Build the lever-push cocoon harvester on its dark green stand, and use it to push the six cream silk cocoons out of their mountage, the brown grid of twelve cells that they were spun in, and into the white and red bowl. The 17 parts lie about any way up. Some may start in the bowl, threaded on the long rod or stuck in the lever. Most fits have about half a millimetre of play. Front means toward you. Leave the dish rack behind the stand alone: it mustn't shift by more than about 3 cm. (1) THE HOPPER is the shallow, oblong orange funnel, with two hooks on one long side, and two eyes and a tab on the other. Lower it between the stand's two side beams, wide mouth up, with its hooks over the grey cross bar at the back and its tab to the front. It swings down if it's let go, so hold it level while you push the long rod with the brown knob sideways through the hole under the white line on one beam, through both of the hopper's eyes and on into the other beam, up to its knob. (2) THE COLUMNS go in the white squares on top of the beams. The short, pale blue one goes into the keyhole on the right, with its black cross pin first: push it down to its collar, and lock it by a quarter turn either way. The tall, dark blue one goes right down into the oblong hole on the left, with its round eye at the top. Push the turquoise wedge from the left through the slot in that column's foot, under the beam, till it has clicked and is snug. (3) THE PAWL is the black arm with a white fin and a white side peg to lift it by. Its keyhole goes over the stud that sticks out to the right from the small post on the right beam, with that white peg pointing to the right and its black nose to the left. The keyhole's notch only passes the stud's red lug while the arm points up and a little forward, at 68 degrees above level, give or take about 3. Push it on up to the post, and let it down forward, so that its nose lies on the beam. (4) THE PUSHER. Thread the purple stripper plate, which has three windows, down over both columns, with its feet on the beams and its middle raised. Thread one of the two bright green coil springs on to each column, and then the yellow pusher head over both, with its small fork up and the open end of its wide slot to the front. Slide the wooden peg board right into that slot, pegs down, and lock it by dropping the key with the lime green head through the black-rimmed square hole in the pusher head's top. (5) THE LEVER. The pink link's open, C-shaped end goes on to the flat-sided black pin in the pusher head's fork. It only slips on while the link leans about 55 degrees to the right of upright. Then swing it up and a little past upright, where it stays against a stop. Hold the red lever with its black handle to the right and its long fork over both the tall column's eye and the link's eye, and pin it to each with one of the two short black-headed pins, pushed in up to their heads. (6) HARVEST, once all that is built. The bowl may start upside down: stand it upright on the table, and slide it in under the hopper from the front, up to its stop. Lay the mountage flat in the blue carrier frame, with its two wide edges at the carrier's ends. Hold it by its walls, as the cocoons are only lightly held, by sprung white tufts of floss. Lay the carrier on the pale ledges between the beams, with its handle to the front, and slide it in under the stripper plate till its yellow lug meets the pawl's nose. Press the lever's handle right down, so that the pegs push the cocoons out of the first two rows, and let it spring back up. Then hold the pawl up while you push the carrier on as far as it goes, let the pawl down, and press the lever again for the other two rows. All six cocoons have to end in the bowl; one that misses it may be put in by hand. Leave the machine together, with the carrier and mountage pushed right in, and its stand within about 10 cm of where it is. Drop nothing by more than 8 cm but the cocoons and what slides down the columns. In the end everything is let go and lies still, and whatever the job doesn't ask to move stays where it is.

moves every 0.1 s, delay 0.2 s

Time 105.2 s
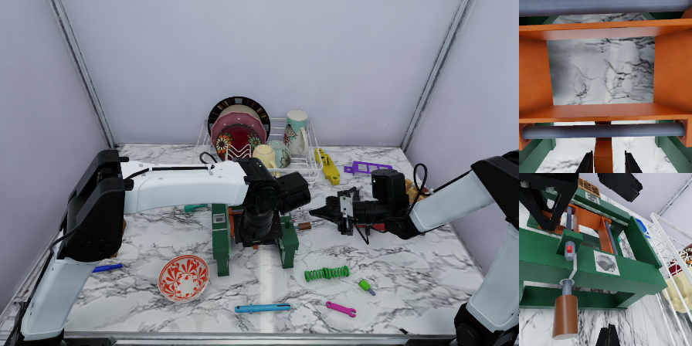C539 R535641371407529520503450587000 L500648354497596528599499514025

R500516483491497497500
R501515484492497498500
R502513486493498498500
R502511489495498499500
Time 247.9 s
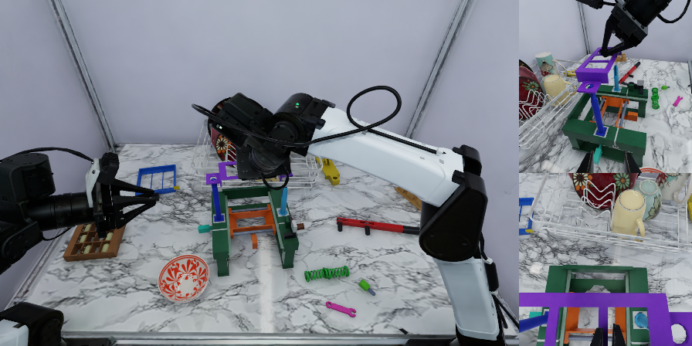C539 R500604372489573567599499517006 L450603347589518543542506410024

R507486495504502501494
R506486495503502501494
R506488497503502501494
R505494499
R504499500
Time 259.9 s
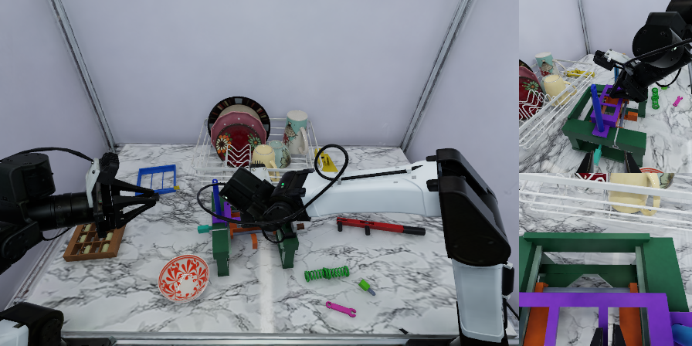C539 R501635370490568573599498515006 L450603347589518543542506410024

R502500502499501500533
R501498503
R501493495
R500488488500500501500
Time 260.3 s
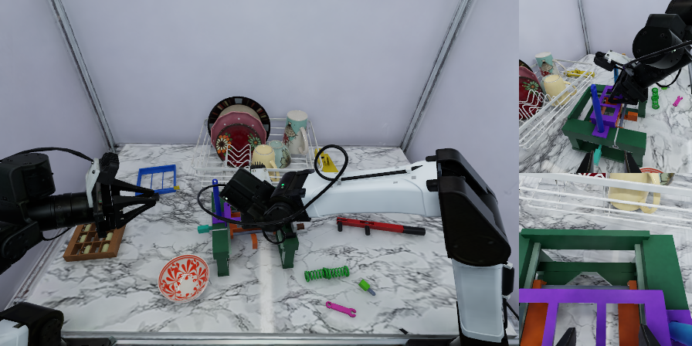C539 R501636370491569572599497515046 L450603347589518543542506410024

R502479481
R503471474500499499500
R509453475498494495500
R515437482496491492500
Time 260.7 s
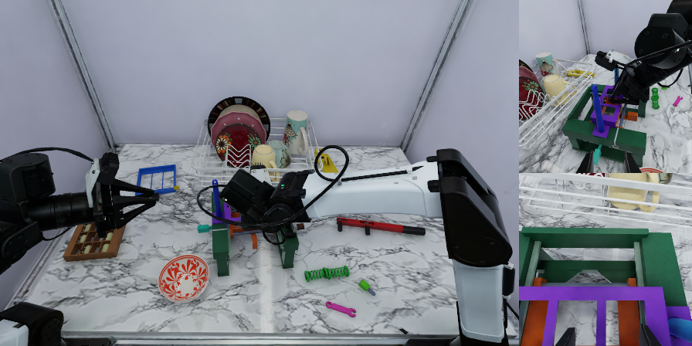C539 R502635367491569572599497515046 L450603347589518543542506410024

R525425489494487490500
R534419493493484490500
R545429490492481488500
R553441488491479485500
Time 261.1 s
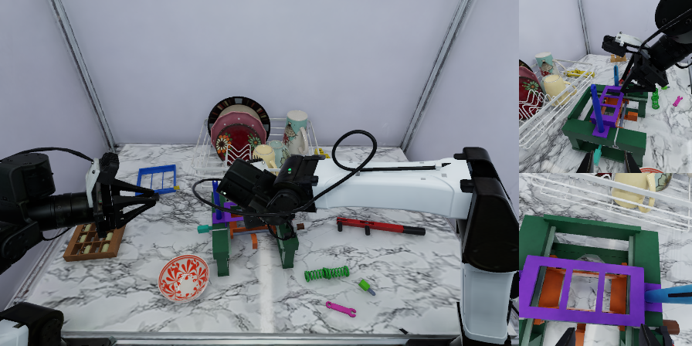C539 R504623361491573567596489525046 L450603347589518543542506410024

R552456483491478485500
R549465480491478486500
R537473483493482490500
R538479482493482491500
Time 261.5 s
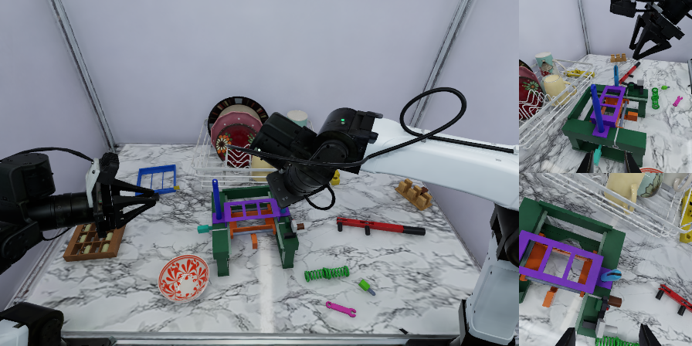C539 R517608358490580559588480543046 L450603347589518543542506410024

R539486481492481491500
R533490484494484493500
R535494482493482494500
R534499479493480494500
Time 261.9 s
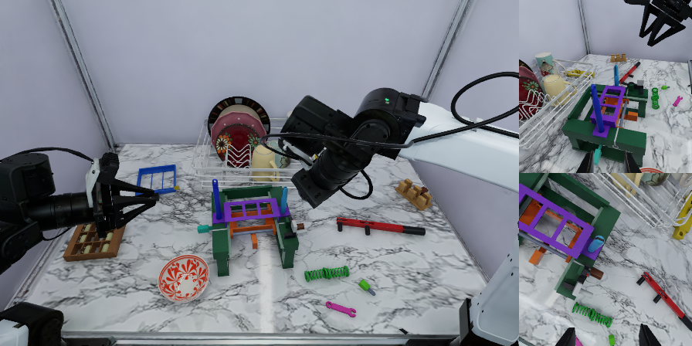C539 R528603353489586550576475560046 L450603347589518543542506410024

R536508476491477493500
R535511475491476493500
R528517476490474495500
R522522478490473495500
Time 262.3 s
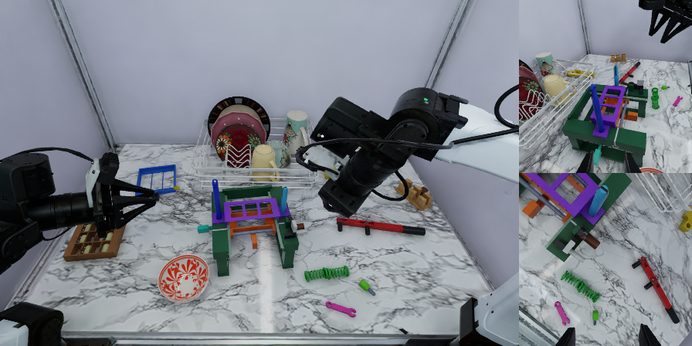C539 R539606347489591540562475574046 L450603347589518543542506410024

R515529481490473497500
R508531484491472499500
R499534488492472502500
R493534492492472505500
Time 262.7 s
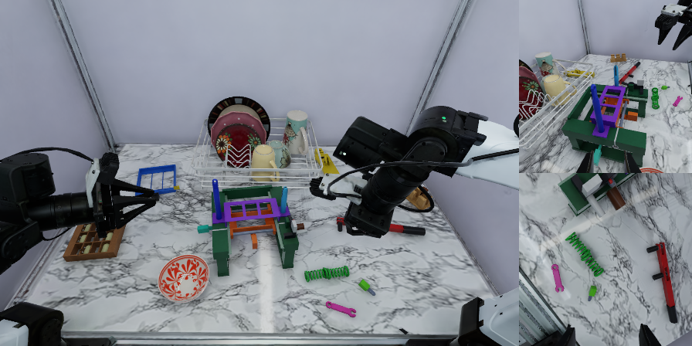C539 R549615339490596525540480589046 L450603347589518543542506410024

R488521497496479507500
R483521502496480508500
R479524504496479509500
R481524505496482508500
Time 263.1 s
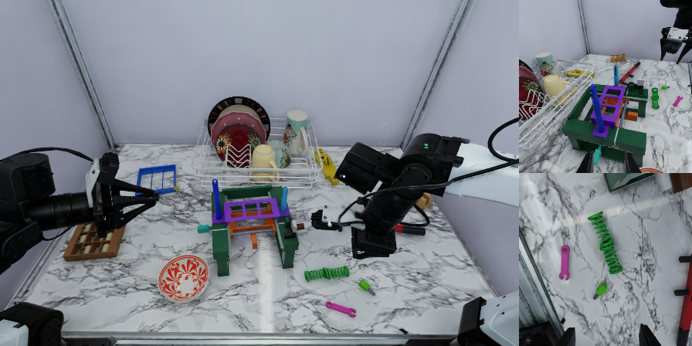C539 R551628335489599513518490598046 L450603347589518543542506410024

R479529508496482507500
R476526510497483509500
R475525511497484509500
R479520510498487508500
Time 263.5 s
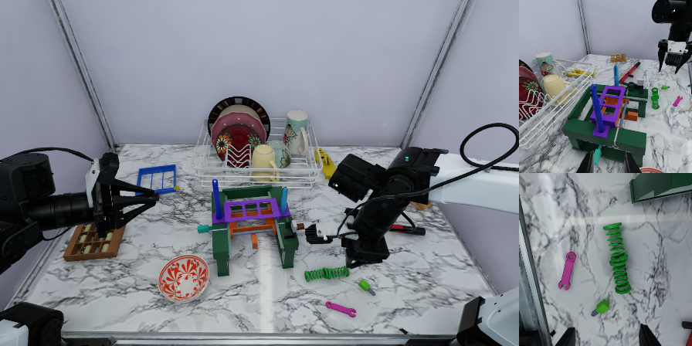C539 R548637335485599504502496600046 L450603347589518543542506410024

R480514510499489508500
R482511510499491508500
R484509509499493508500
R486509508499494507500
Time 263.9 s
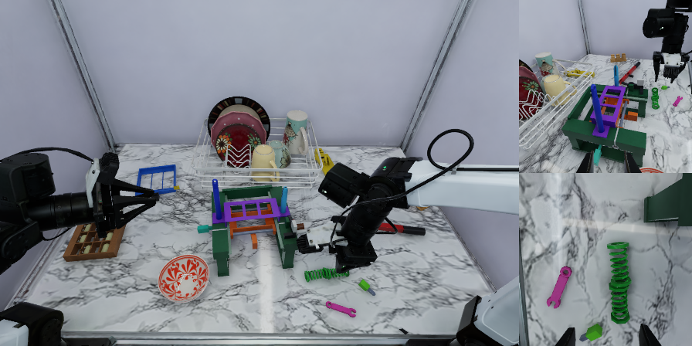C539 R544645337482598499488499599046 L450603347589518543542506410024

R487507507499495506500
R488505506499496506500
R489505506499497505500
R489505507499497505500
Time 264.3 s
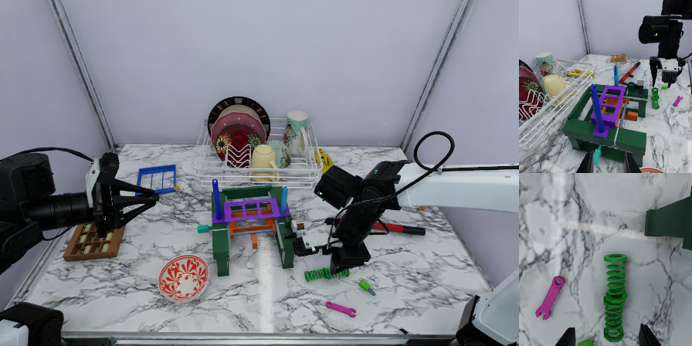C539 R542648339480598497483500599046 L450603347589518543542506410024

R490504506499498505500
R492502505499498504500
R493499504499499504500
R494498503499500504500
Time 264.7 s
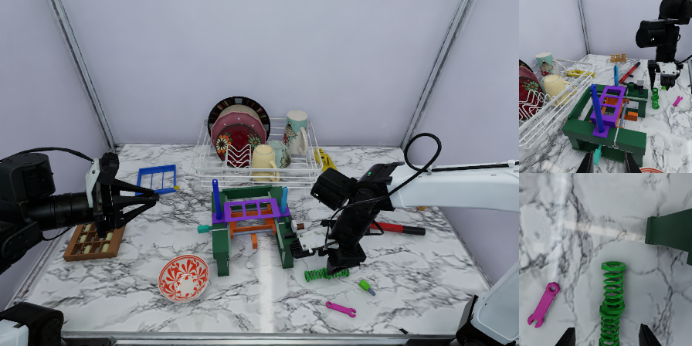C539 R541650339479598496480500598046 L450603347589518543542506410024

R495498503499500504500
R495497504499501504500
R495498503499500503500
R496498502
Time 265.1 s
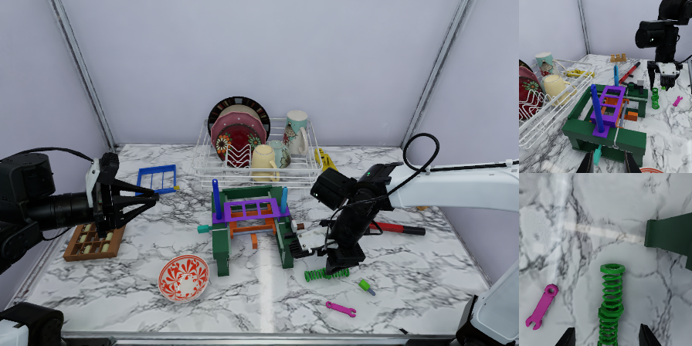C539 R540650340478597495480500598046 L450603347589518543542506410024

R496498501
R497497502
R498497502
R498497503
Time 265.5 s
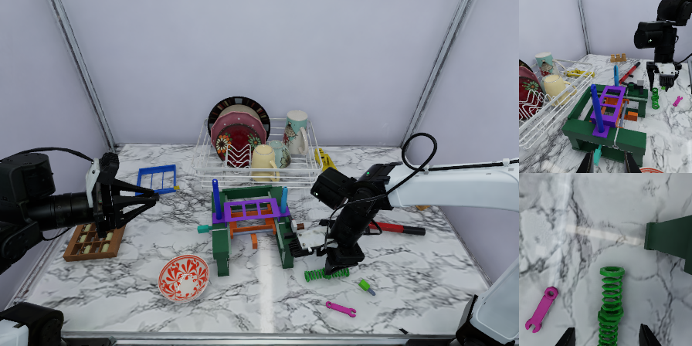C539 R540651340476597494480501598046 L450603347589518543542506410024

R498497503
R498497503
R499498502
hold
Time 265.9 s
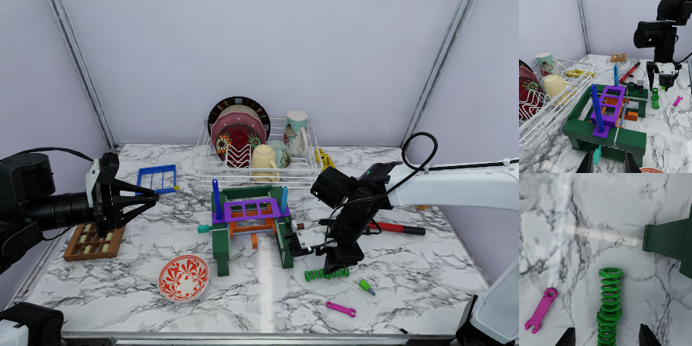C539 R539650340476597494480501598046 L450603347589518543542506410024

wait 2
R497513500
R495523501
R494524501
R496527498
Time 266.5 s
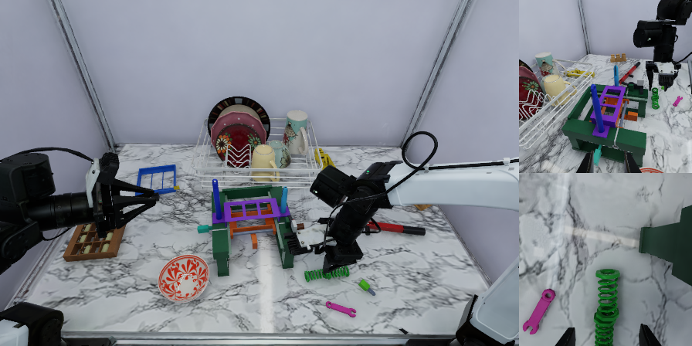C539 R538651341475597495480500598046 L450603347589518543542506410024

R497525496
R498524495
R498523494
R498520493
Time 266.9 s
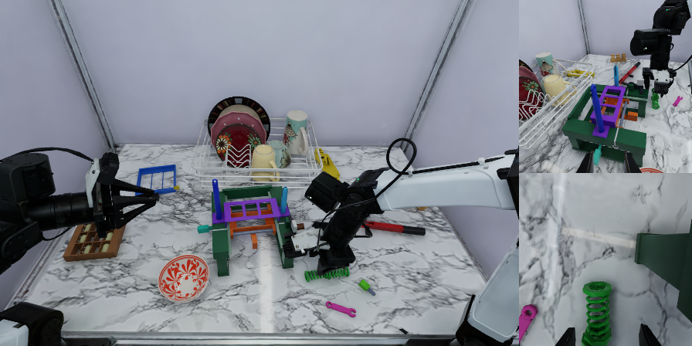C539 R536657343474597495480500598046 L450603347589518543542506410024

R498517492
R500515492
R501515491
R501516491
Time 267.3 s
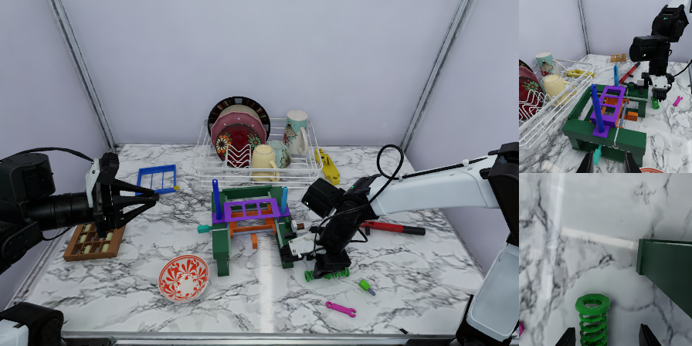C539 R535661343474596495479499598046 L450603347589518543542506410024

R502516491
R502514491
R503511491
R504509491
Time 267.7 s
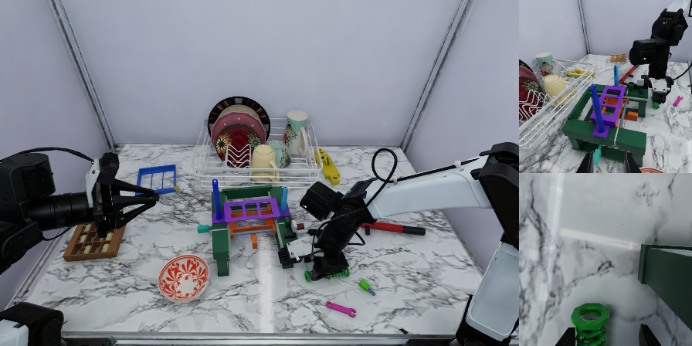C539 R534663343474596496479499598046 L450603347589518543542506410024

R504508490499500497500
R505508490499500497500
R505507492499500497500
R504504496
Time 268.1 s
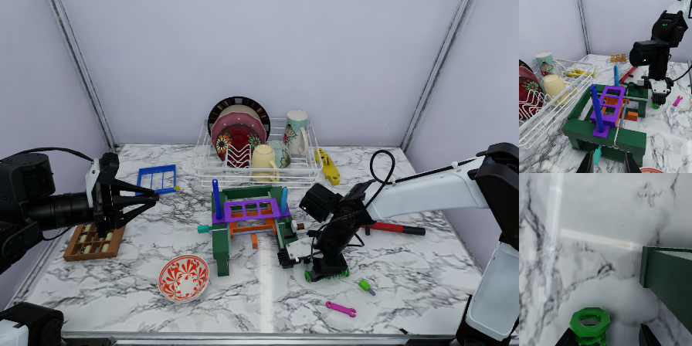C539 R534664342474596495479500598046 L450603347589518543542506410024

R502501500
hold
hold
hold
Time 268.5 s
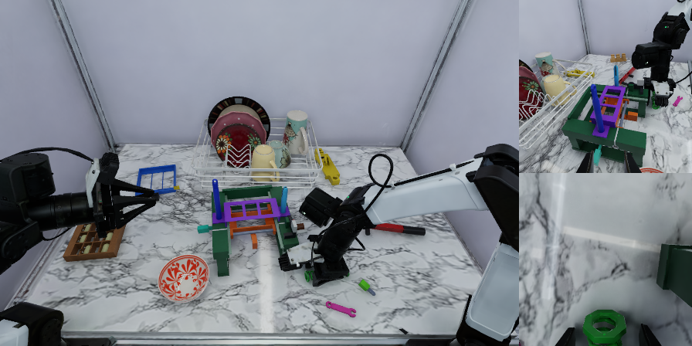C539 R535665341475597494480500598046 L450603347589518543542506410024

R500500500500500500460
R500500500500500500460
R500500500500500500469
R500500500500500500479
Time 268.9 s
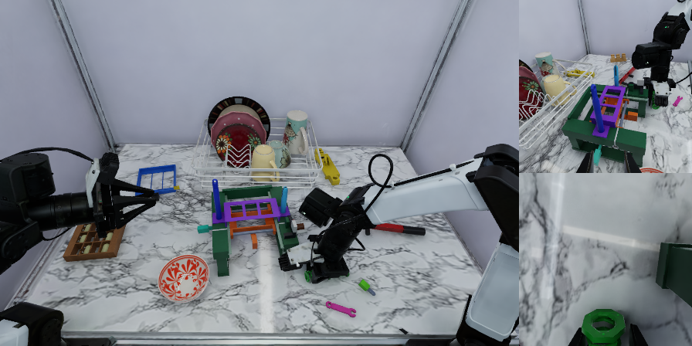C539 R535665341476597495480500598026 L450603347589518543542506410024

R500500500500500500479
R500500500500500500479
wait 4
R500494500
R500487500
R500481500
R499475500
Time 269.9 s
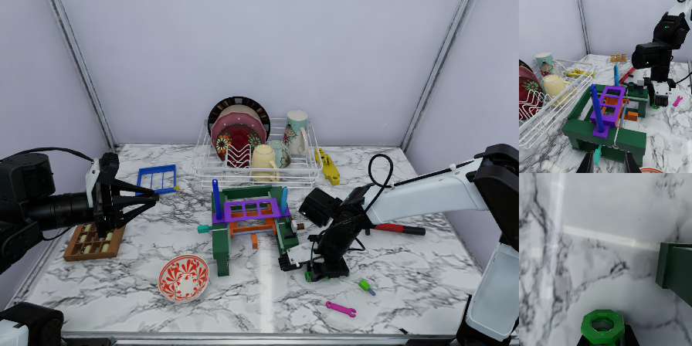C539 R535665341476597495480500598021 L450603347589518543542506410024

R498468502
R497462503502500503490
R501454500503501503490
R506449495503501504490
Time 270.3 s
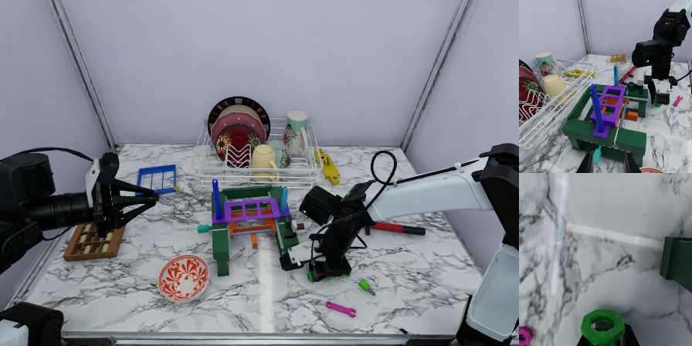C539 R536662340478597493480502598021 L450603347589518543542506410024

R510437492506503506490
R512428490509505509490
R505426496512507513490
R497429503515509516490
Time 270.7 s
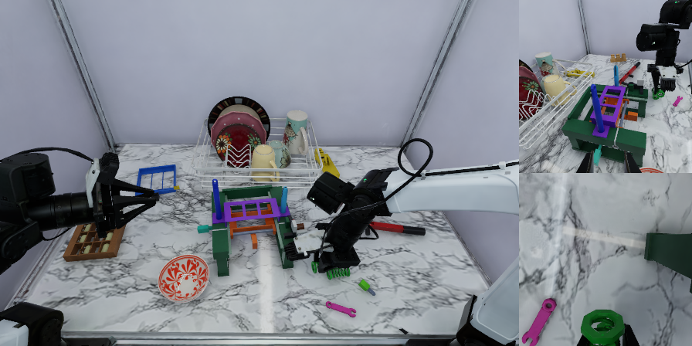C539 R538650339474596497481497598022 L450603347589518543542506410024

R485438512515511517490
R476444519515512518490
R467446526515513521490
R460443532516513525490
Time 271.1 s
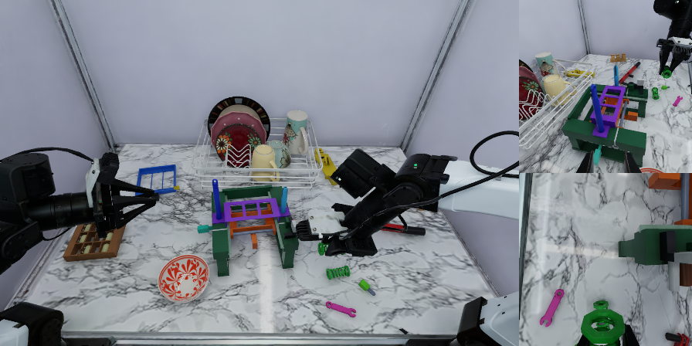C539 R537632338461591512489483598022 L450603347589518543542506410024

R455439535517513528490
R451434537517512530490
R461444529514509525490
R460444529513509525490
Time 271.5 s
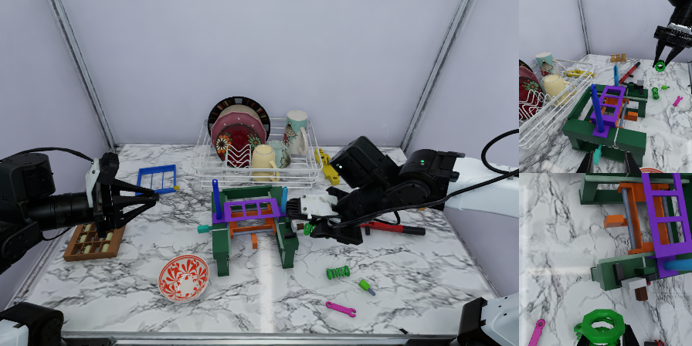C539 R528622344449582526503472596022 L450603347589518543542506410024

R458445530512510526490
R451440532513510529490
R448435533513510532490
R461443527511508526490
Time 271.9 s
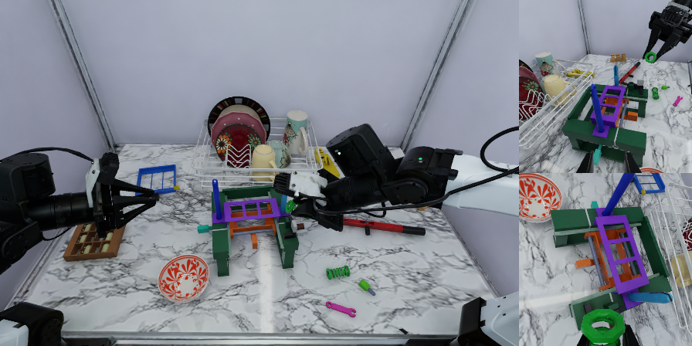C539 R518613350437569537516465592022 L450603347589518543542506410024

R462441525511508528490
R461438525511508530490
R455435525511508533490
R453433525510508536490
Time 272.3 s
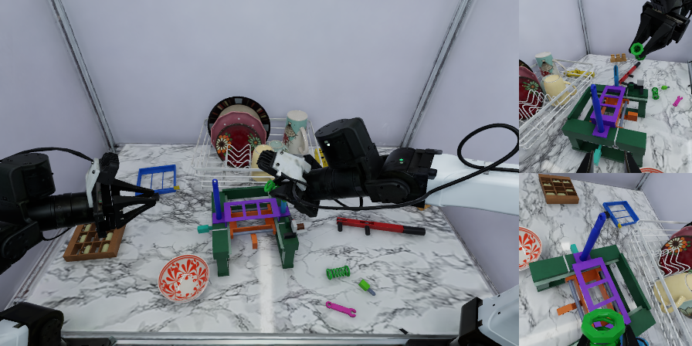C539 R505604356428551546530464588022 L450603347589518543542506410024

R456433524510508537490
R459432522509508539490
R462434519509507540490
R465435517508507540490
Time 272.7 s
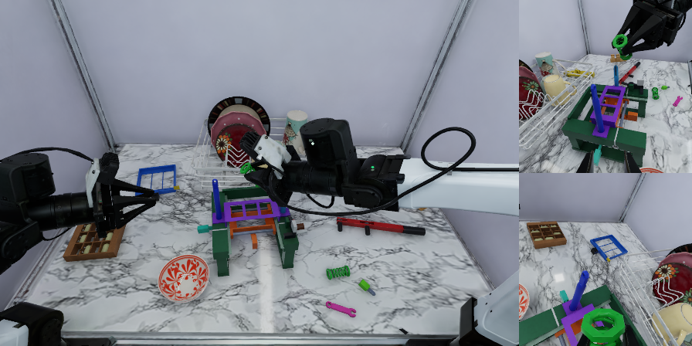C539 R492597362421532552543469585022 L450603347589518543542506410024

R469441514508506541490
R472445512507505541490
R478455509507504541490
R483464507506503540490
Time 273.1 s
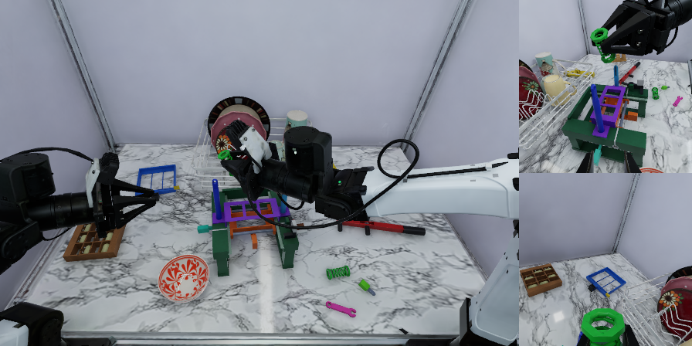C539 R480593365418509556554480582022 L450603347589518543542506410024

R491471504506503534490
R498477502506502528490
R505475500505502521490
R507481500504502517490
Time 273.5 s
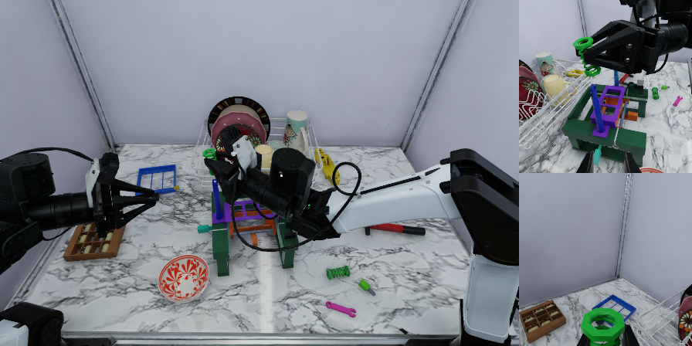C539 R474594367419490557558492581022 L450603347589518543542506410024

R507487501504502513490
R506491501503502510490
R505497501502502507490
R505496500502502506490
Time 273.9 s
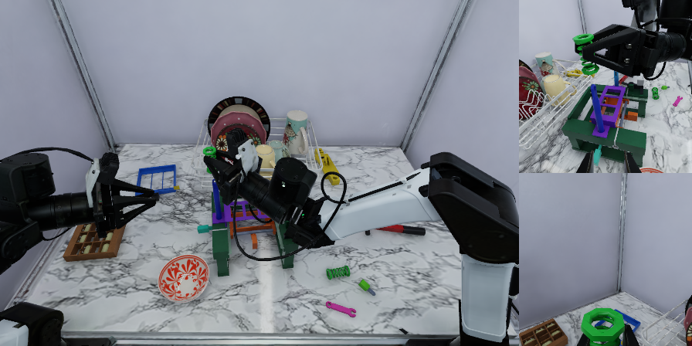C539 R474593367421480557559497581022 L450603347589518543542506410024

R505494500502501506490
R504494500502501506490
R504496501502501505490
R504497501502501505490
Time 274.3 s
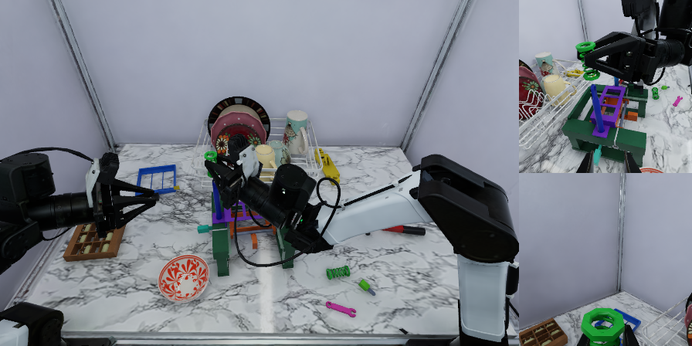C539 R474596367421479558560497580022 L450603347589518543542506410024

R504498501502501505490
R504495501502501505490
R504492501502501505490
R504489501502501505490
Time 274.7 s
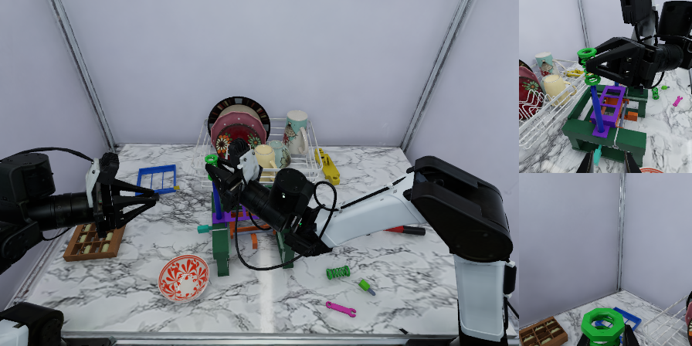C539 R474599367421479558559498580022 L450603347589518543542506410024

R504488501502501505490
R504489501502501504490
R503491501502501504490
R503493501501501503490
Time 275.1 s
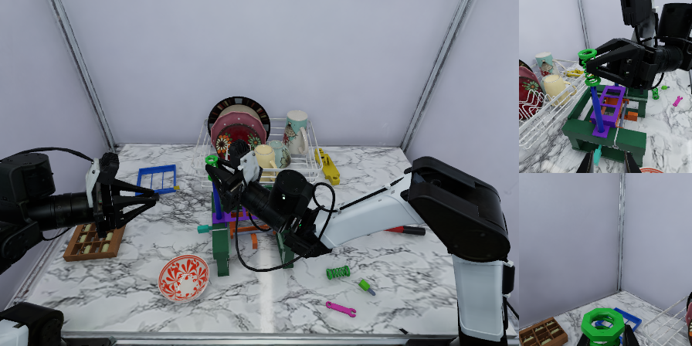C539 R474598367421477558560498580022 L450603347589518543542506410024

R502496501
R501499501
hold
hold
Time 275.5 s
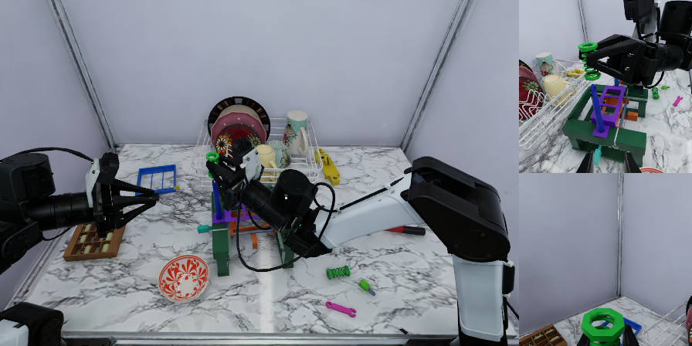C539 R475596367423474558560499580022 L450603347589518543542506410024

hold
R499504500
R499506499500500499490
R499508498
R499510497501500498490
R499511497
R498511497
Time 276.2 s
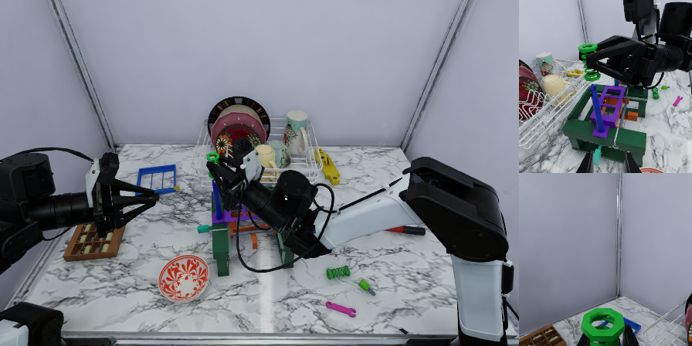C539 R475597367423474558560499580022 L450603347589518543542506410024

R498509497
R499509497
R499509497
R499508497
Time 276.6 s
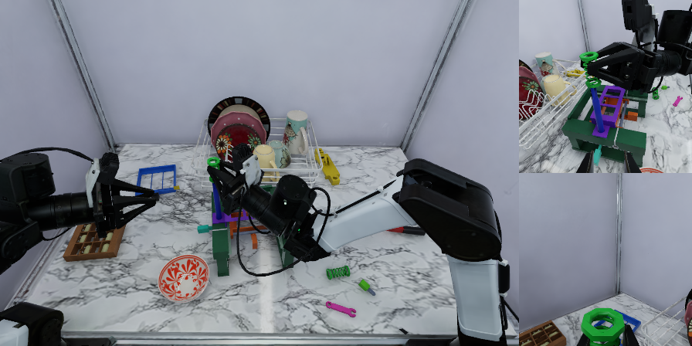C539 R475600367423475558561499580022 L450603347589518543542506410024

R499509497
R499510497
R499510497
R499510497
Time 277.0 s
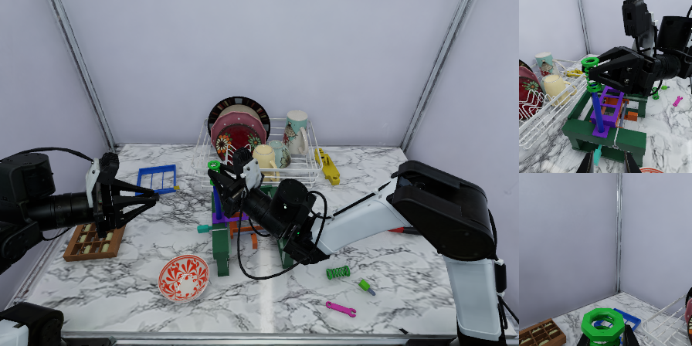C539 R475602367423474558561499580022 L450603347589518543542506410024

R499509497
R499508497
R499508497
R499509497
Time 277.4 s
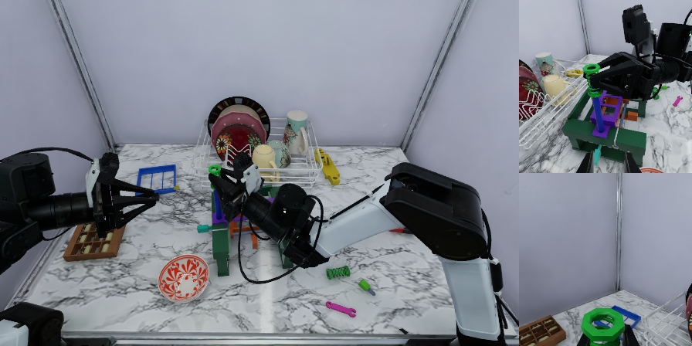C539 R475605367423475558561499580022 L450603347589518543542506410024

R499509497
R499510497
R499510497
R499509497
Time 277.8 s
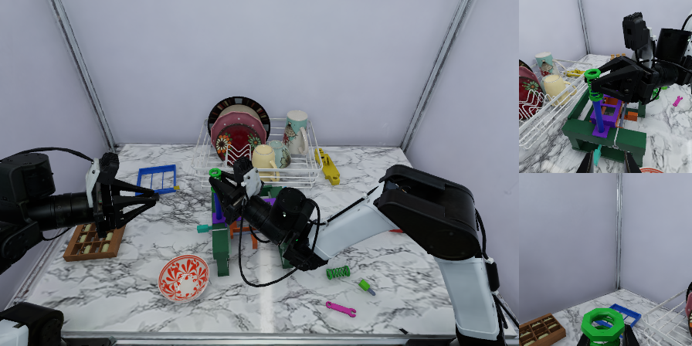C539 R475607367423475558561499580022 L450603347589518543542506410024

R499509497
R498511497
R498512497
R498515497
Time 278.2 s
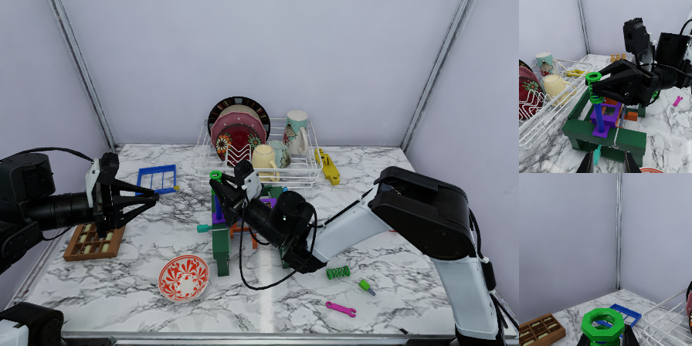C539 R476609367423473558560499580022 L450603347589518543542506410024

R498518498500500496490
R498519498499500496490
R497519498499500495490
R500500500500500500490
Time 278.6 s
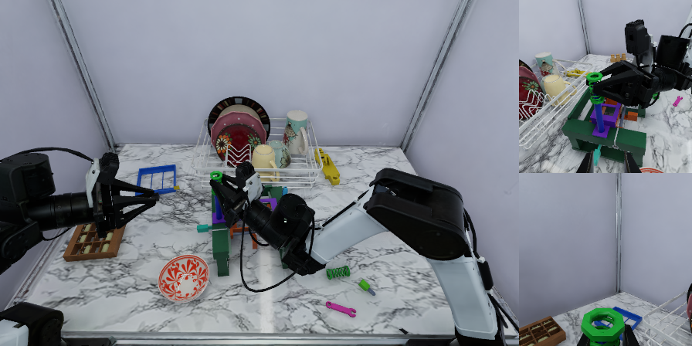C539 R476609366424470558560500580022 L450603347589518543542506410024

hold
R499500500
hold
R499501500500500500526
R499501500500500500526
R499501500500500500524
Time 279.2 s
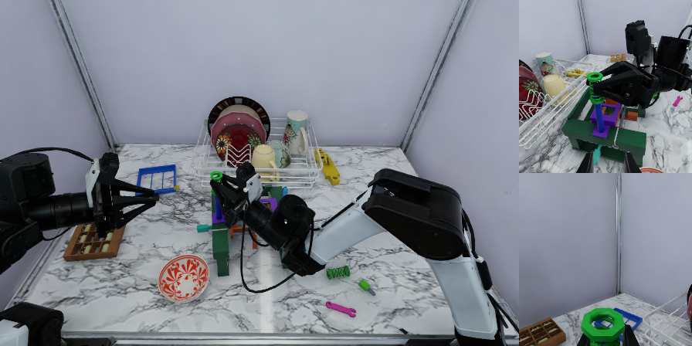C539 R476609366424470558560500580022 L450603347589518543542506410024

hold
hold
hold
hold
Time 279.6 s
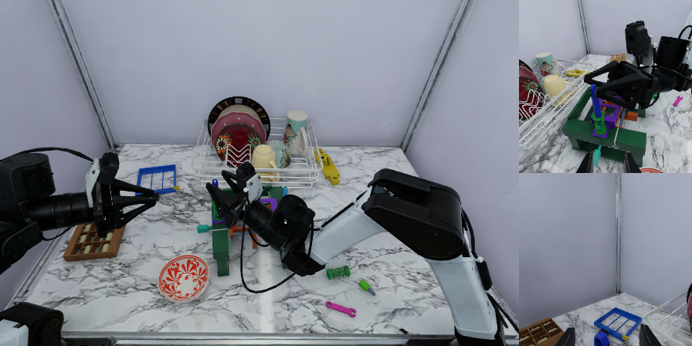C539 R476609367424470558561500580046 L450603347589518543542506410024

hold
R499498500
R509498491
R519498482500499499500
R524478483500500496500
R526447487501501496500
